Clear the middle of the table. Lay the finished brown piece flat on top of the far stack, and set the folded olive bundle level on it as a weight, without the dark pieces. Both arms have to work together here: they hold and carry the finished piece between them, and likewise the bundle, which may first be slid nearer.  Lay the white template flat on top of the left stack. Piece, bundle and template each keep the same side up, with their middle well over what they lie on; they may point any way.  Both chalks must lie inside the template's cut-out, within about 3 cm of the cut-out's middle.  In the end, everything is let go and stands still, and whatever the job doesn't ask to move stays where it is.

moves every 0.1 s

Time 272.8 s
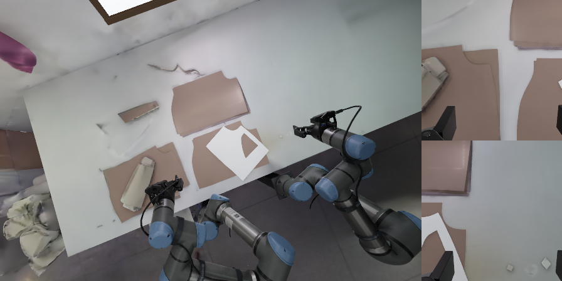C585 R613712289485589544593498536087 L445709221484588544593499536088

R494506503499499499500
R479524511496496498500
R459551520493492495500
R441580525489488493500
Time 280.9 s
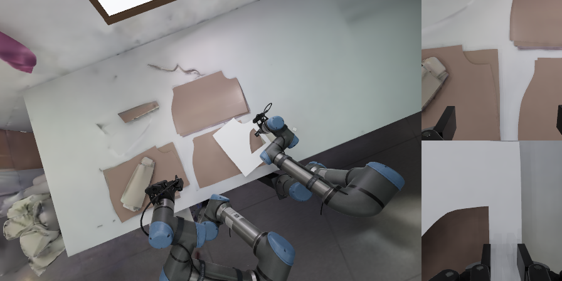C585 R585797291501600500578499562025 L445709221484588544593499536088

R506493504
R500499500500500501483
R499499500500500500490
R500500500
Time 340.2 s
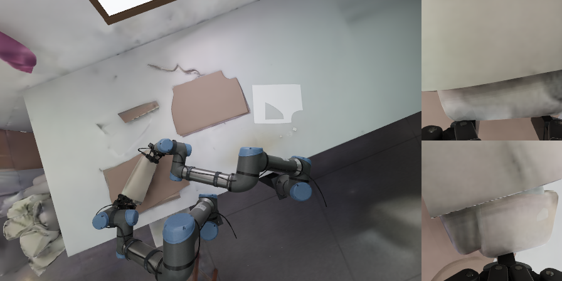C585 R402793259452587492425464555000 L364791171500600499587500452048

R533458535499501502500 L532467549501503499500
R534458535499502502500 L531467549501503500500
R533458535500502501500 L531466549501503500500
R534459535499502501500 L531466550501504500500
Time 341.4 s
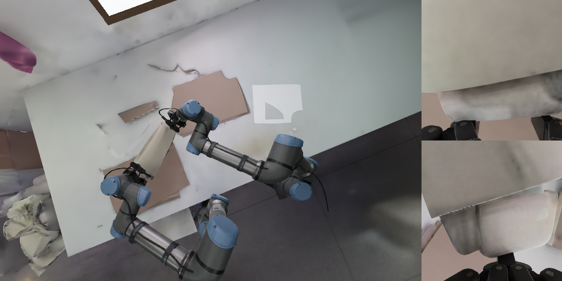C585 R441757302452587497431464562000 L395756219500600499582500443048

R503487501 L509492513
R496493493 L503499503
R495494493 L502499503
R496494492 L503500503
R496494492 L503500503
R496494492 L503500503
R495494493 L503500503
R495494493 L503500503
R499496497499500502500 L506502508
R503499501 L509504513
R506501505 L511506516
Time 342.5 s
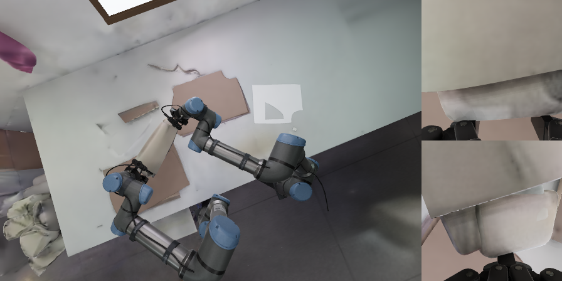C585 R443757304451587497431464563000 L396756221499600499582500443048

R506500505 L511507516501502499500
R506500504500500501500 L511507516
R507500505 L511508516
R506499505 L511507516
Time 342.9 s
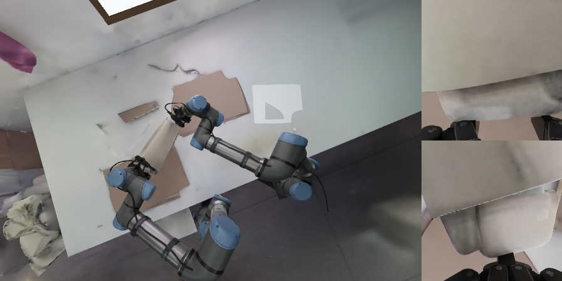C585 R447760309452588498432464564000 L399758226499600499581500441048

R506499505 L511507516
R506499505 L511507516
R506500505499500502500 L511507516501502499500
R506500506 L511507516
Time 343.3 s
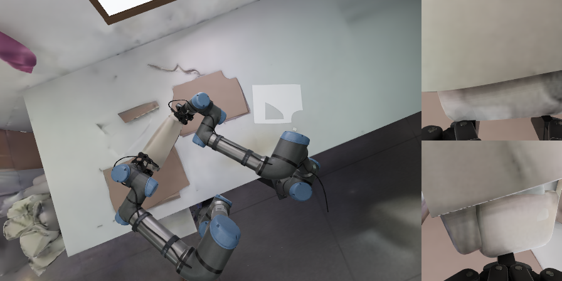C585 R451762312452587498432464564000 L402761231499600499581500441048

R506500506 L512507516
R506500506 L512507516
R506500506499500502500 L511507516
R506501506 L511507516501502499500
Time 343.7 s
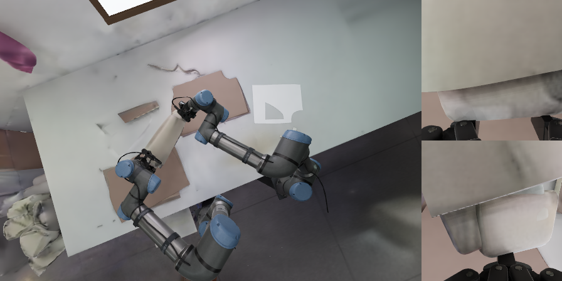C585 R454764317451587498433464565000 L405763235500600499580500440048

R506501505 L511507516
R506501505 L511506516
R506501505500500501500 L511506516
R505501506 L511506516
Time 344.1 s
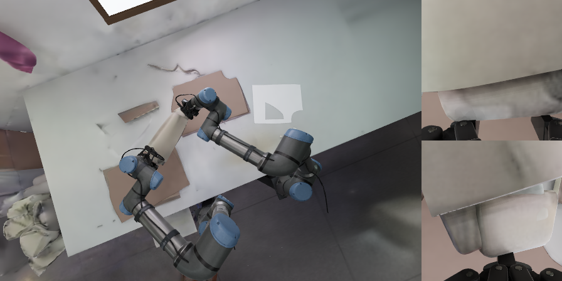C585 R458766320451587499434464566000 L408765240500600499579500439048

R505502506 L511506516501501500500
R506501507 L511506516
R506503506499500501500 L511507516501502500500
R506503506 L511507515
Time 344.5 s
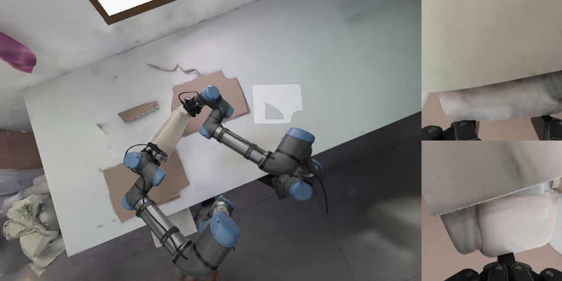C585 R462768325451587499434464566000 L410767244499600500579501438048

R505503506 L511507515
R505503506 L511507515
R505503506500500502500 L510507515500502499500
R506503506 L510506515
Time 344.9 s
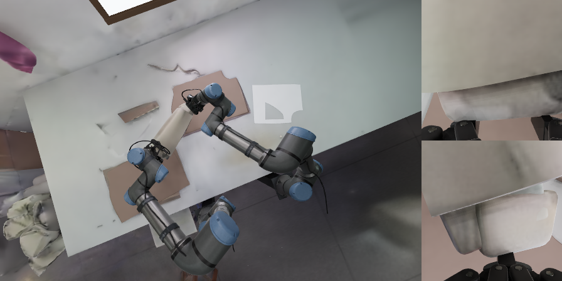C585 R465771329451587500435464567000 L413770249500600499578500438048

R506503506 L511505516
R506502507 L511506516
R505503506499500501500 L510506516
R505504506 L510506515501501500500
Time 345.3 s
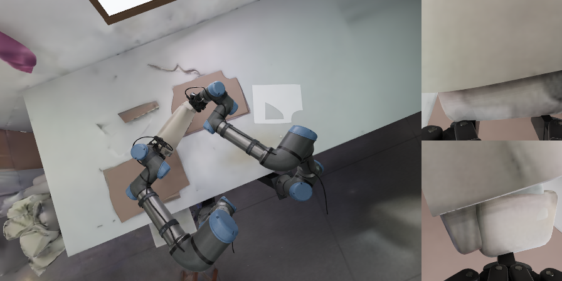C585 R469773333451587500436463567000 L416772253500600499578500437048

R505503506 L510505515
R505503506 L510505515
R505503506500500501500 L510506515501502499500
R506503506 L510506516
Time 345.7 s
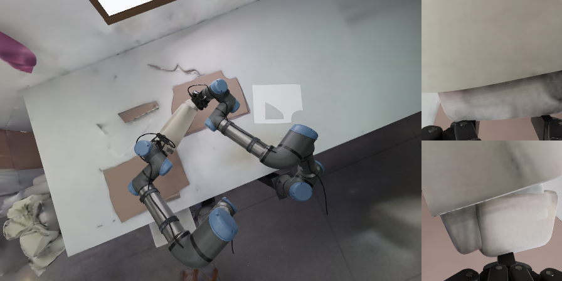C585 R473775336451587501436464568000 L419774257500600499577500436048

R506504507 L511506516
R506504508499500501500 L512505517
R506504507 L511505516
R506503507 L511505517501502500500
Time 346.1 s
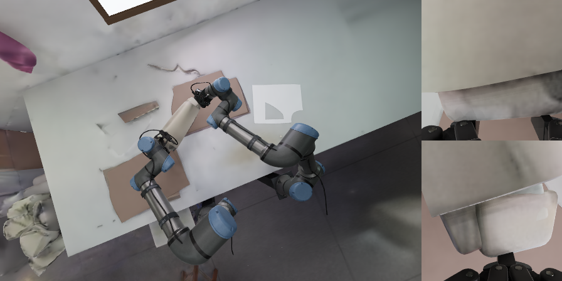C585 R476777341451587501437464569000 L422777262500600499577500436048

R505502507 L510506516
R505503507500500501500 L510506516
R505503507 L510506515
R505503507 L511505516
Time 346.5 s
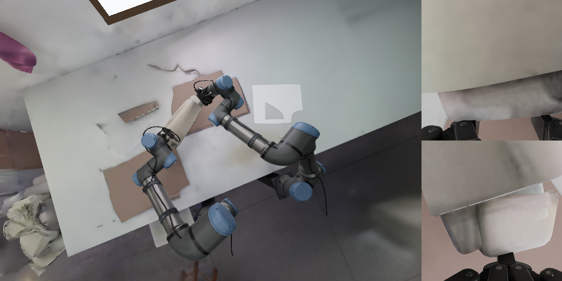C585 R480779345451587502437464569000 L425779267500600499576500435048

R505504507499500502500 L511505516501502500500
R505503507 L511505516
R505503507500500502500 L511506516
R506503507 L511506516
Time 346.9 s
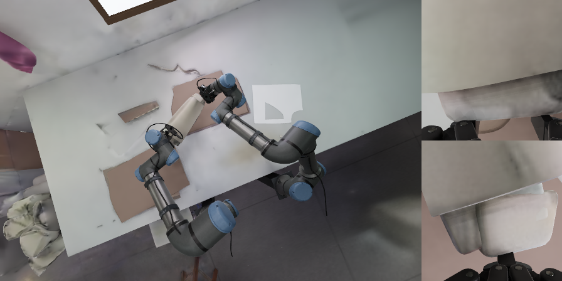C585 R484782349451587502439463570000 L428781271499600499575500434048

R505503507500500501500 L510505516
R505504507 L511505516501501499500
R505503507 L511505516
R505503507499500501500 L511505516501502499500
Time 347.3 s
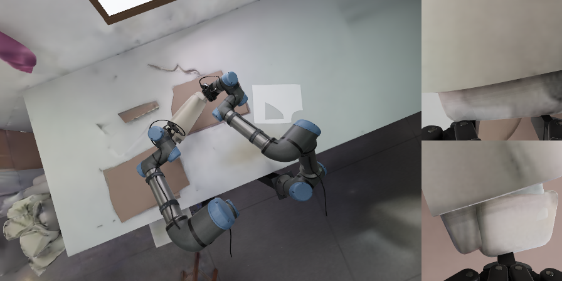C585 R487784353451587503439464570000 L431784276500600499575500433048

R505503507 L511505516
R505503508 L511506516
R506503508 L512506516
R505503508500500501500 L511505516501501500500
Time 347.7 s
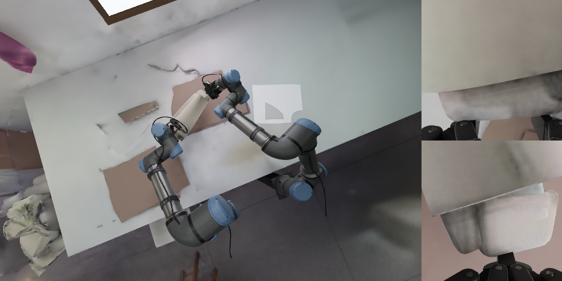C585 R491786356451587503439464571000 L433786280500600499574500433048

R505503507 L511505516
R505503508 L510505516501502500500
R505503508500500501500 L511505516
R505503508 L511505516
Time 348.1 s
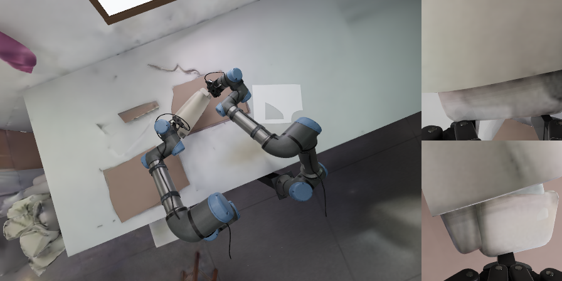C585 R495789361451587503440464572000 L436788285499600499573500432048

R505503508 L511505516
R505503508500500502500 L511506516501501499500
R505503508 L511505516
R505503508 L512506516501502499500
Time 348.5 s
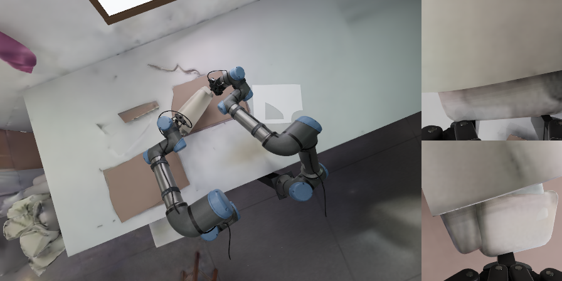C585 R498791365451587504441463572000 L439791290500600499573500431048

R505503507499500501500 L511505515
R505503507 L511505515
R505503508 L511505516
R505503509500500501500 L512505517501501500500
